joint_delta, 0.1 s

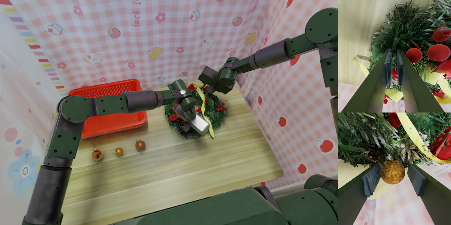R joints 30 90 -69 -89 -53 -21 96, 592 -301 60, 31 6 -95, 61 75 25, 48. L joints -24 114 33 -67 56 -49 -20, 407 -166 51, 14 -23 -96, 85 52 0, 8. Camera 64 38 828, 49 -12 -86, -24 -97 0

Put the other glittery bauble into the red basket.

R500500500500500500501473 L501502502501501499502499
